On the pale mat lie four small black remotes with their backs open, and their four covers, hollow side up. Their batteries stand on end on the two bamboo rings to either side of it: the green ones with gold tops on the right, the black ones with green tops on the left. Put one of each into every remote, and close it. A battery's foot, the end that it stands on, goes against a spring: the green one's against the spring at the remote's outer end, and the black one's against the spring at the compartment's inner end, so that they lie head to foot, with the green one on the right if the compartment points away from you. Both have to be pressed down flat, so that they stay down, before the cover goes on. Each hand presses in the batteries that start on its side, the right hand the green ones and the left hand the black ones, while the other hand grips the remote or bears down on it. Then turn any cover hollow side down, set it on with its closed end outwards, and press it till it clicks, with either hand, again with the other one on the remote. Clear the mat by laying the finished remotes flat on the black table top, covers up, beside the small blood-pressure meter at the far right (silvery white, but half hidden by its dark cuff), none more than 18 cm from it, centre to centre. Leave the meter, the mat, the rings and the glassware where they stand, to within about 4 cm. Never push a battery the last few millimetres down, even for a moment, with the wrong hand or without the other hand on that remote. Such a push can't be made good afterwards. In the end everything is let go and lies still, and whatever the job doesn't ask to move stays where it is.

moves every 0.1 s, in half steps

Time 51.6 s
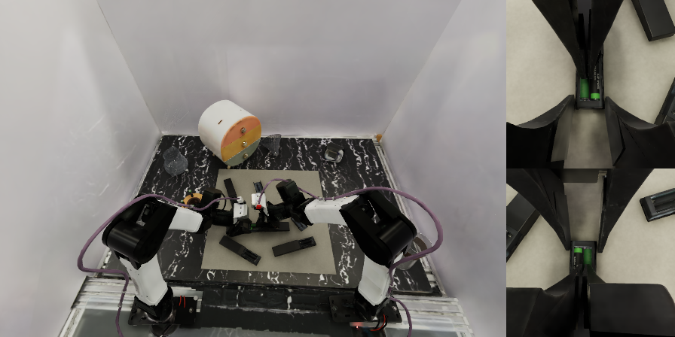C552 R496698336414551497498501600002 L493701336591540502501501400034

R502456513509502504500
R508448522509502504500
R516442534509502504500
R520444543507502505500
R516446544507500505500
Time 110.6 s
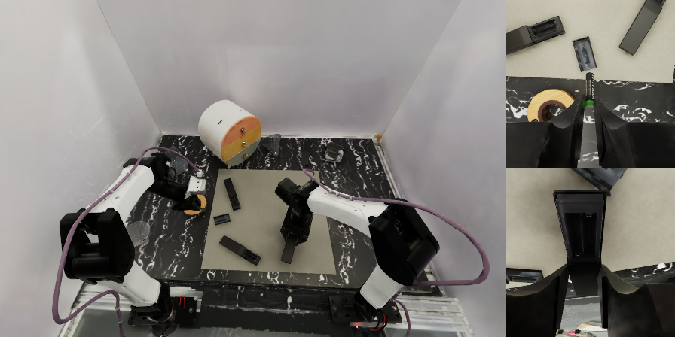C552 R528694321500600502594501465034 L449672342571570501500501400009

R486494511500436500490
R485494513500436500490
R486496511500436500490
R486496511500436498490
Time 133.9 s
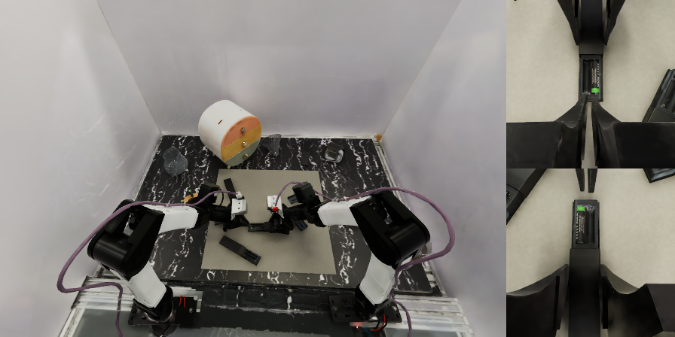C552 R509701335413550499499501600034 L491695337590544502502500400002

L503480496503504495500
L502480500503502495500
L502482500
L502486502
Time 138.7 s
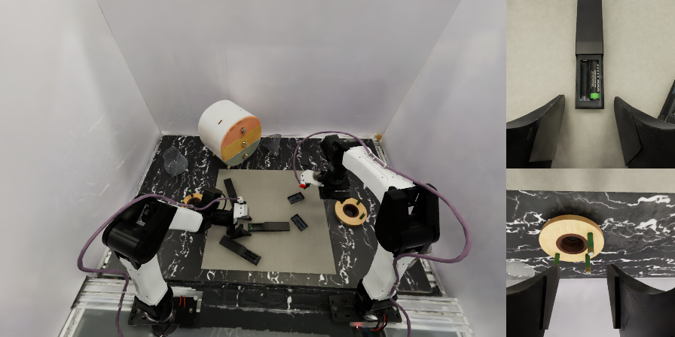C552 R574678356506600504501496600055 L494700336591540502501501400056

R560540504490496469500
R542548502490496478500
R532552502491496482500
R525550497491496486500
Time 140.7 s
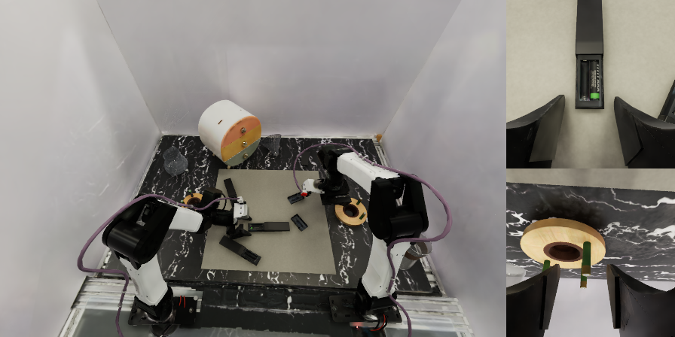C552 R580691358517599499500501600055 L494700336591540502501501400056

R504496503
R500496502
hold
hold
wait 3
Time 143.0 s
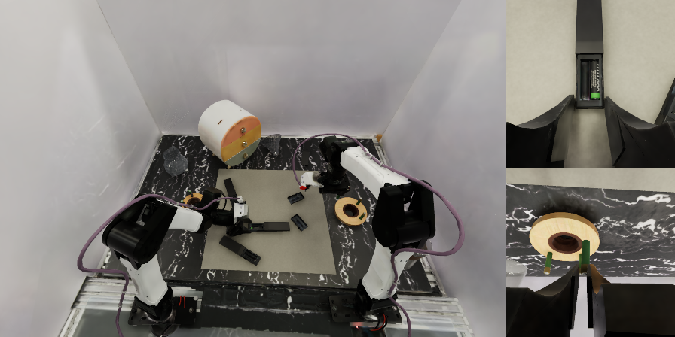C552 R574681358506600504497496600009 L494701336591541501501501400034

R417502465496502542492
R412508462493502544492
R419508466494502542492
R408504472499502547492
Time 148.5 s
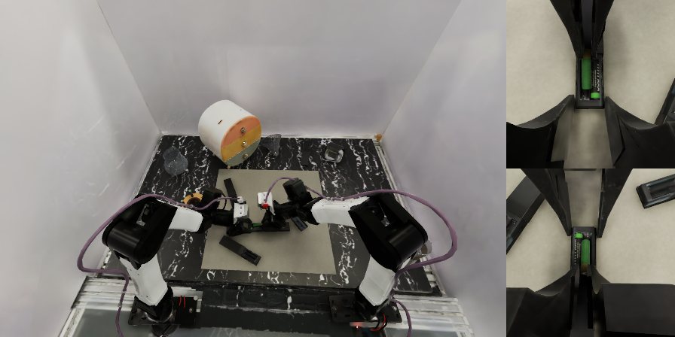C552 R501696336414551499499501600009 L494701336591541501501501400034

R491504502
R495502503
R497502504
hold
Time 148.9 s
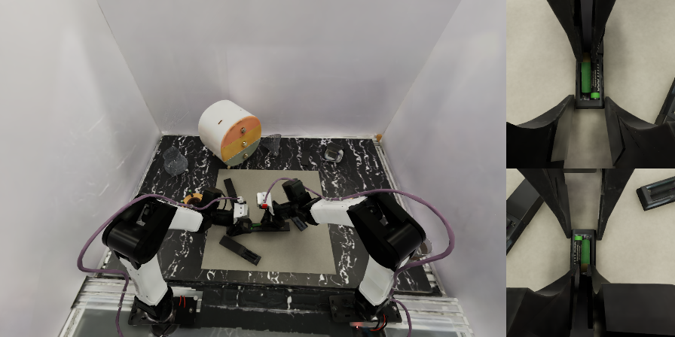C552 R500697336414551499499501600009 L494701336591541501501501400034

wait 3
R500500502500500498514
R500500502500500498507
R500500502500500498505
hold
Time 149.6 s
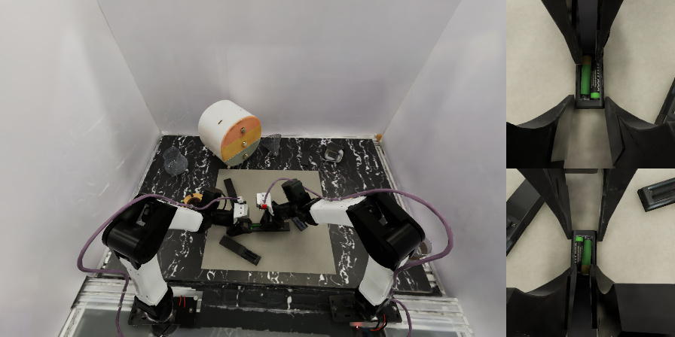C552 R500697336414551498499501600016 L494701336591541501501501400034

R501500504
R501500504
R501498504
R501496504502500500493
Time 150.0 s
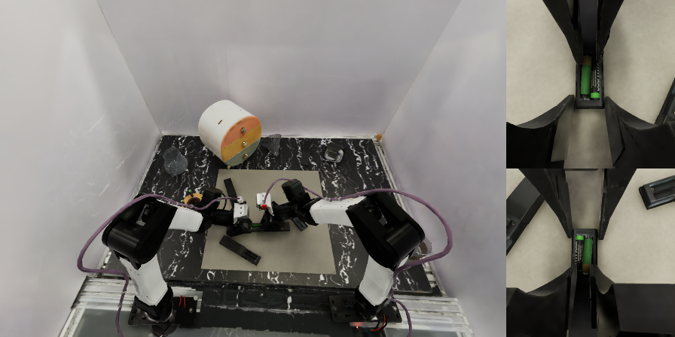C552 R500697336414552498499502600014 L494700336591541501501501400034

R499496506502500500493
R499494506
R499494506
R499496504
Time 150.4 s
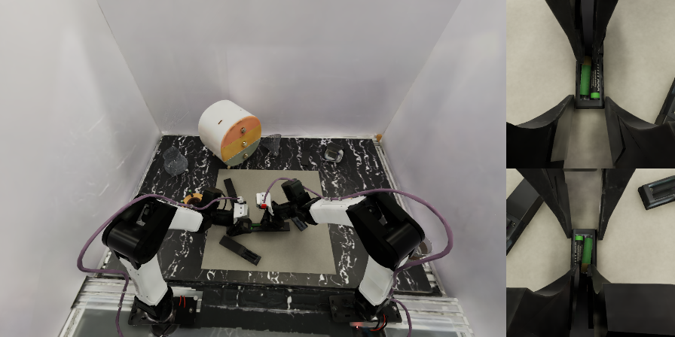C552 R500697336414552498499502600010 L494700336591541501501501400034

hold
R496502501
R494504501
R490508500500500500500
R488512500
R484514499498500500500
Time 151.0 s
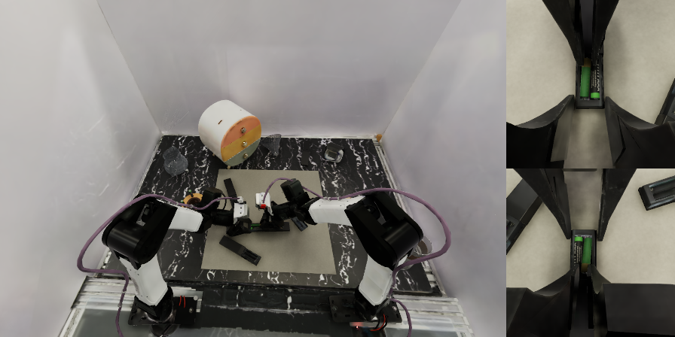C552 R500698336415552498499502600010 L494700336591541501501501400034

R484516499
R484516497
R487516493
R489516492 L505500497
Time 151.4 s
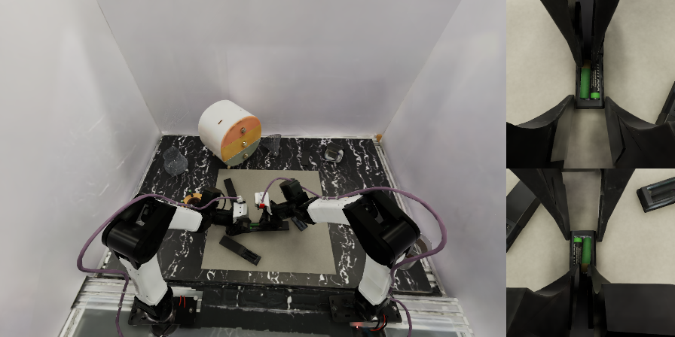C552 R499698337414552498499502600009 L493701337591541502502501400034

R489514492 L505500497
R489514492 L505500497
R489514492 L505500497
R489514492 L505500497
R489514492 L505500497
R489514492 L505500497
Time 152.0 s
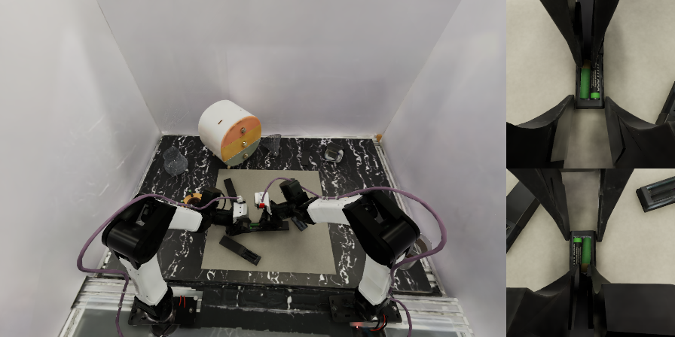C552 R499698337414552499500502600009 L493701337591541502502501400034

R491514492 L503500496
R491514492498500498507 L505500497
R491514492498500498507 L503500496
R491514492498500498506 L503500496
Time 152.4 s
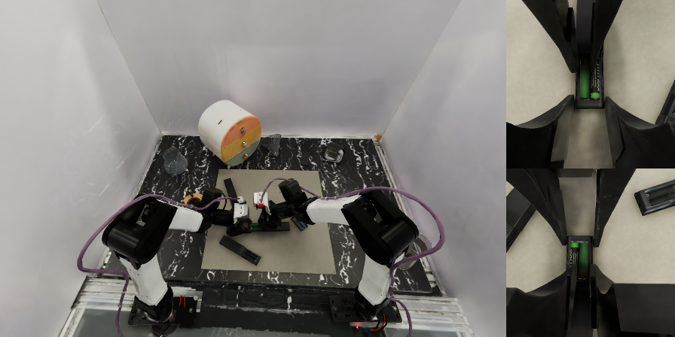C552 R498698337414551499499501600015 L494701337591541502501501400034

R498516489
R502512490 L495500505
R502512490 L495500503
R501494494500500500500 L495500503
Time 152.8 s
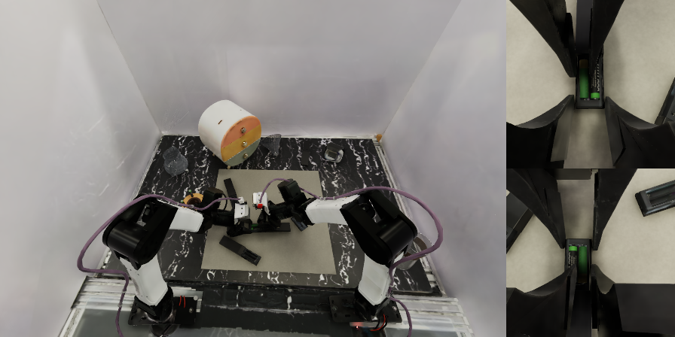C552 R497698337414552499500501600016 L494701336591541501501501400034

R499478496504498503500 L495500503
R496464499507498505500 L495500503
R496452501511498508500 L495500503
R496458499509498506500 L497500504
R496464497507498505500
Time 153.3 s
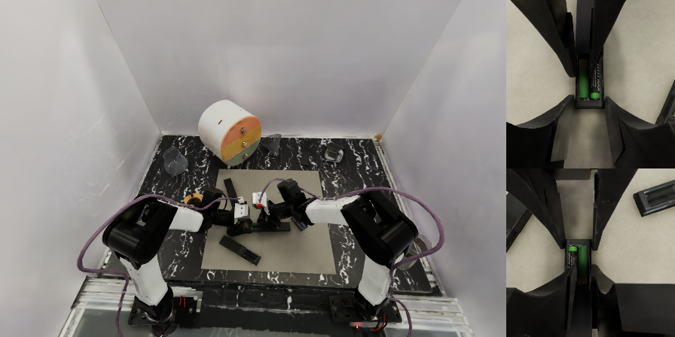C552 R497698337415552500500500600016 L494700336591541501501502400034

R496466497505498507500
R498468498505498507500
R502468500505498507500
R502468500505498507500
R502468500505498507500
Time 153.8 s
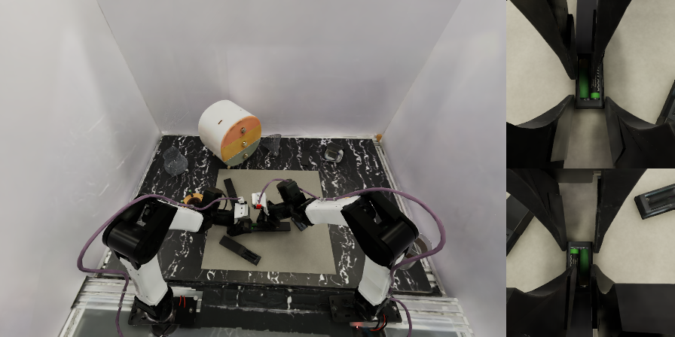C552 R497698337415552500500499600016 L494700336591540501500502400034

R502468500505498507500
R502472498503498507500 L498502498
R502480498 L496504497
R503494495 L496504497
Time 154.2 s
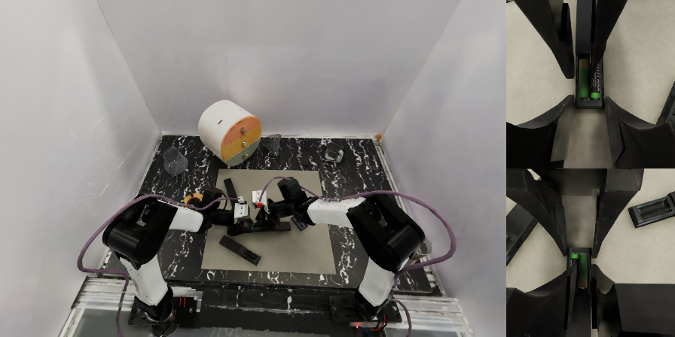C552 R496693337413549501499496600016 L494700337592540501500502400034

R504504493 L499504496
R505508495 L499504496
R505506497 L499504496
R504506499 L496504497
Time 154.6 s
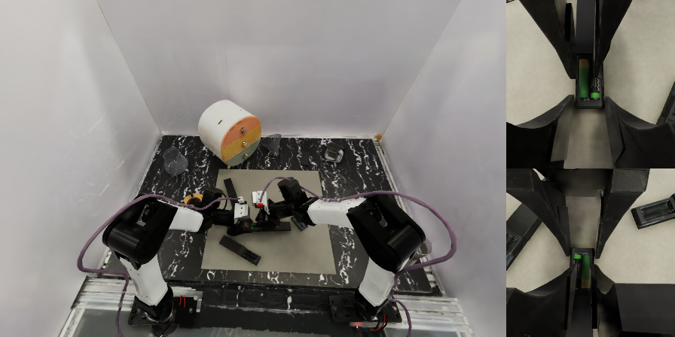C552 R496693336413549500498497600016 L494700336592540501500502400034

R504506501 L496504497
R504504501 L496504497
R502504500 L498504498
hold
hold
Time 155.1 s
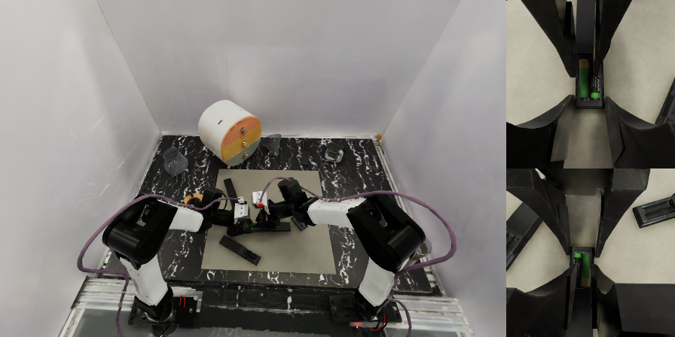C552 R496693336413549499498498600016 L494700336591540501500502400034

hold
hold
R502502502500502498490
R502502502500502498490
R502512500498502498494
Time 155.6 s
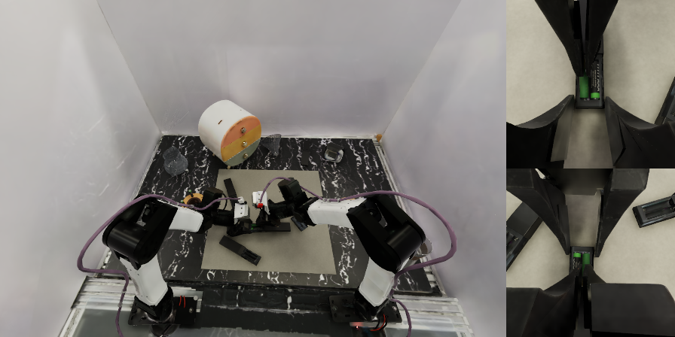C552 R496693336413549499498498600002 L494700336591540501500501400034

R504520499497502495500
R505530497495502495500
R507540497491502492500
R507548497489502492500
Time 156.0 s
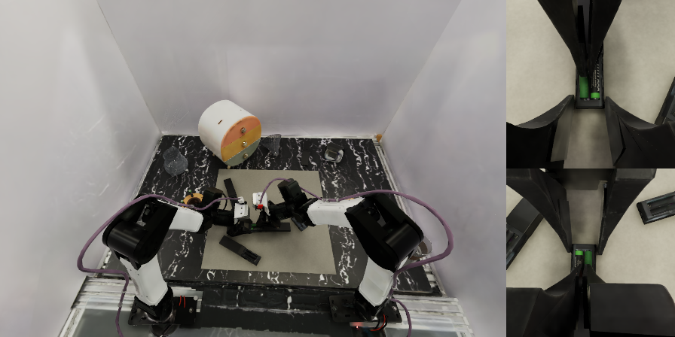C552 R497695335413550499498499600002 L494700336591540501500501400034

R507548497489502492500
R506534499493502495500
R506524501497502495500
R505524503497502493500
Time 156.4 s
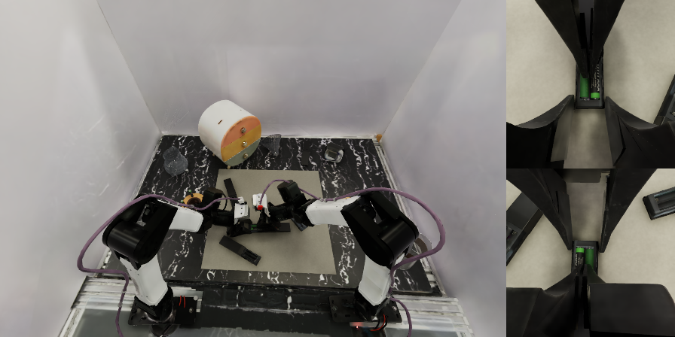C552 R497698335414551497498502600002 L494701336591541501500501400034

R506524501497502493500
R505524503497502493500
R504524501497502493500
R503508505501502496500
R500492508504504499500
R500472512508504502500
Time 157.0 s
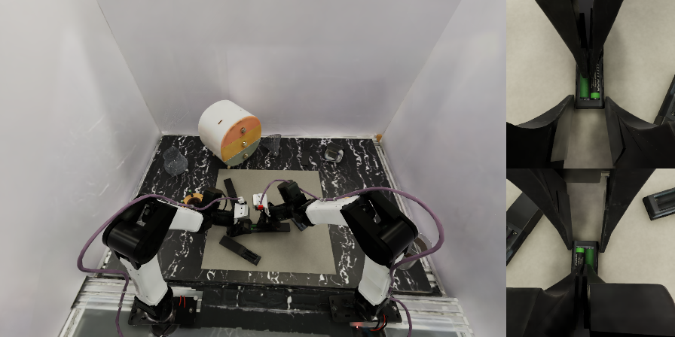C552 R497698335413550497497502600002 L494701336591541501500501400034

R498452518513504505500
R506446530513504505500
R515442540511504504500
R511442537511502504500
R507444538511498506500
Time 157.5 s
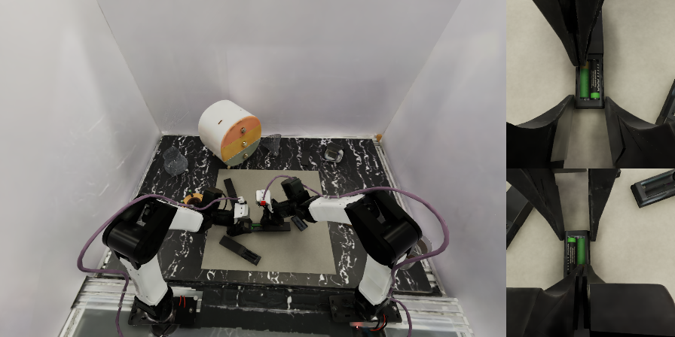C552 R501697338415552500502503600002 L494700336591540501501502400034

R500446531511496506500
R500448531511494508500
R498450528511494508500
R495454524509492508500
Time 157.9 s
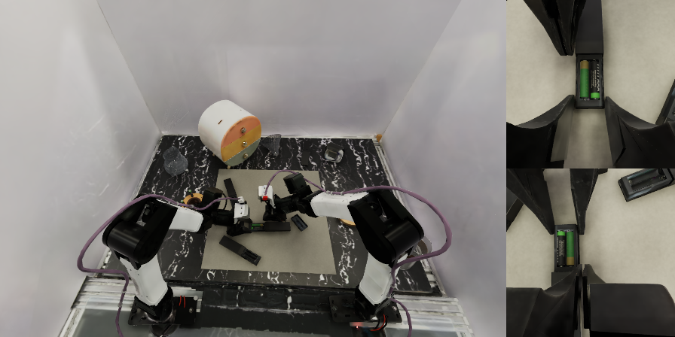C552 R503696342416554501504503600002 L494700336591540501501502400034

R494458519508492510500
R494458519506490509500
R495462517506492509500
R491464515506492509500
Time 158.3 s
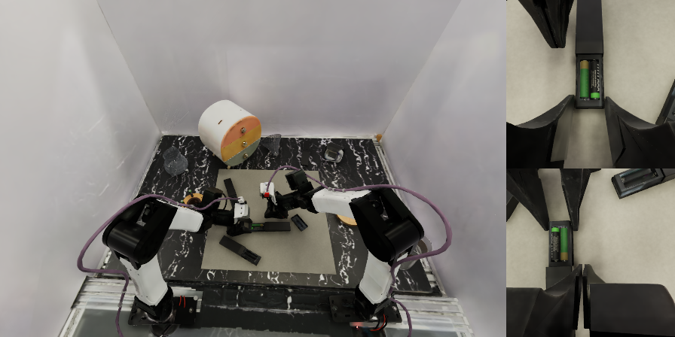C552 R505695344416554501504504600002 L494700336591540501501502400034

R488464508506492509500
R485464505508490510500
R484464507508492510500
R482462509510492512500
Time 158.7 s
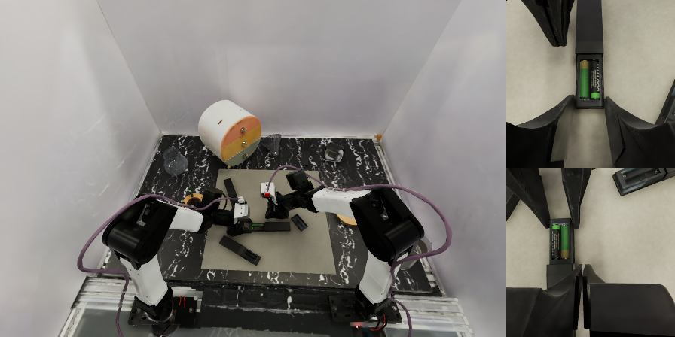C552 R505695344416555500503504600002 L494700336591540501501502400034

R482462511510492512500
R484466509508492510500
R488472508509494508500
R493482505505498505500
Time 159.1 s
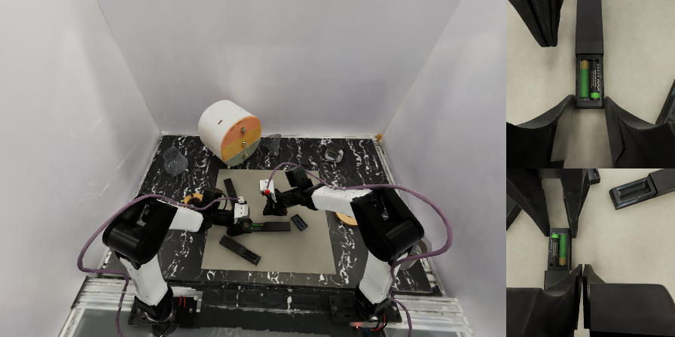C552 R503692345414551499500502600002 L494700336591540501501502400034

R498492500
R500494500
R500494500
R500494500
R502496500
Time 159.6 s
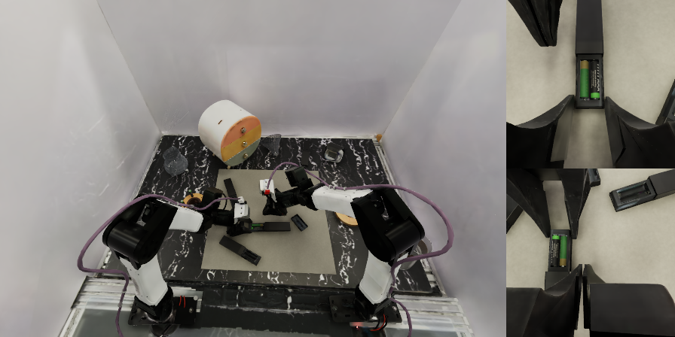C552 R503691345414550499499501600002 L494700336591540501501502400034

R502498500
hold
R503506496
R503506496
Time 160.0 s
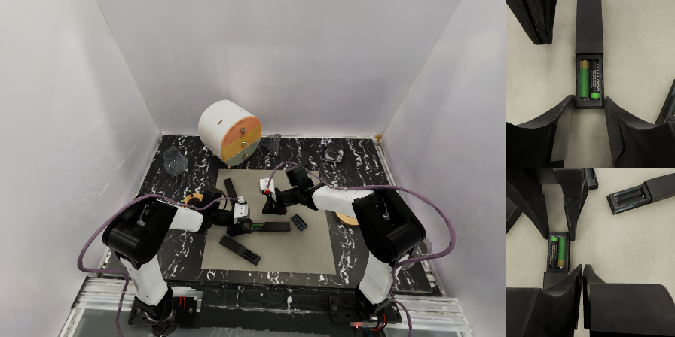C552 R502690346413550500499499600002 L494700336591540501501501400034

R503506496
R503506496 L500484500500500500527
R503506496 L500468498500502500527
R508494500 L500468500500500498524
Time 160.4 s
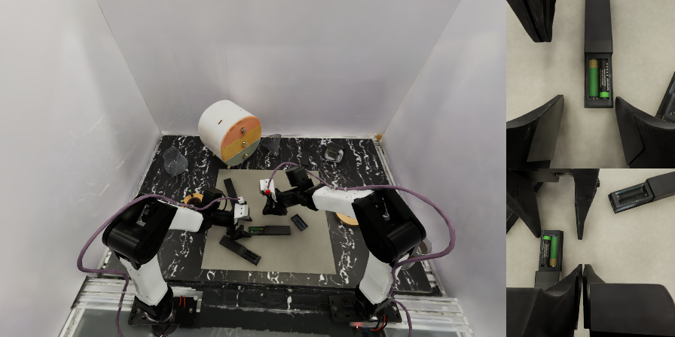C552 R503690345413550500499500600002 L494701336591541500500500400058

R514484501502500500500 L501466504
R526478501502506500500 L504470509505500497500
R539478500500510498500 L504476509
R550488494496520497500 L504476509
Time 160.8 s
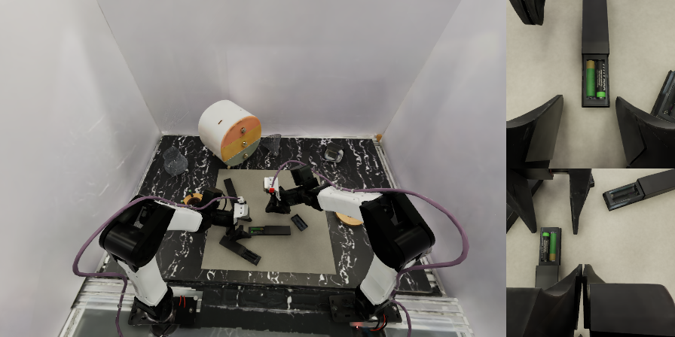C552 R505687346413549503502498600002 L494700335591541499500498400060

R555498492495528495500 L504474511507500497500
R556508493493540495500 L504476511507500497500
R552510504495550493500 L502484509
R551506512497556493540 L497488505
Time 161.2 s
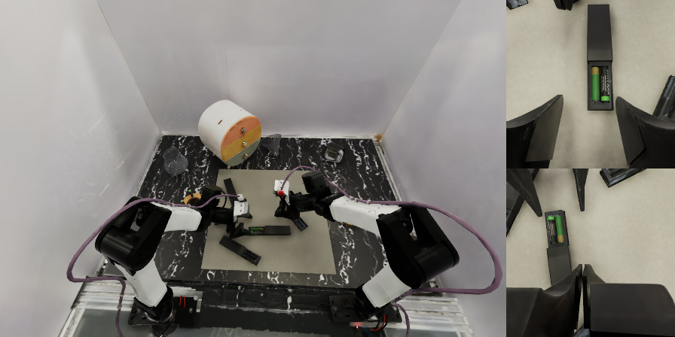C552 R514687342415551513516501599002 L494696336592540501500501400060

R551504520499560494540 L491488502
R551504522499562494540 L483474503496498499500
R553506523499564494516 L479458504495498497500
R553506523499566494511 L475446505487496493500
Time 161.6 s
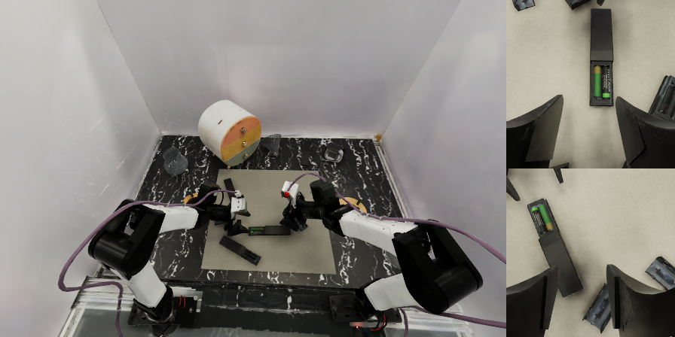C552 R522688341425555536545502590055 L492691337592539502502499400060

R555506521499566496500 L471442502477494491500
R555506521501566496500 L469444500464492489500
R555506519501564496500 L468448496452488486500
R547512518501558494500 L469450494444488485500
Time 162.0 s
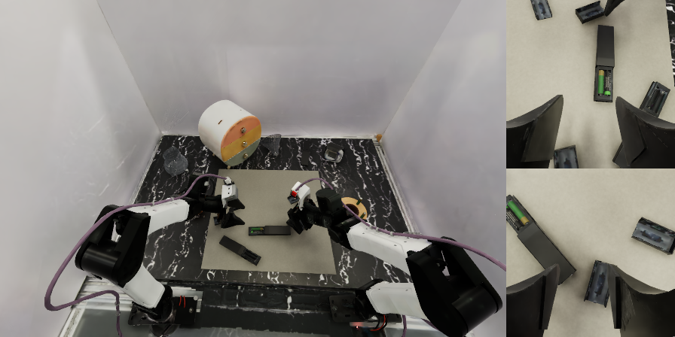C552 R530690341439557555568502573056 L487681341594534503507488401060

R543514519501552494500 L469450492440486484500
R533522517499540494500 L471444494440486482500
R527528516499530496500 L473442495441486480500
R517524516501520496500 L473440495439486480500
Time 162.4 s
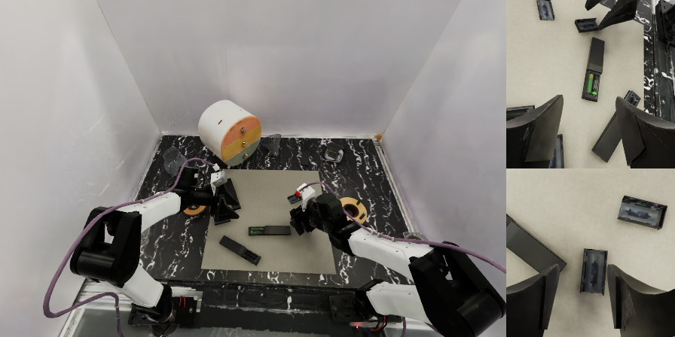C552 R534692342450559563579502561056 L482673342596526504514463408060

R509520514501514496500 L474442497441488480500
R506514513503510496500 L483456495454492485500
R504508513503508496500 L485462495460492486500
R502508511503506496500 L487466493464494489500
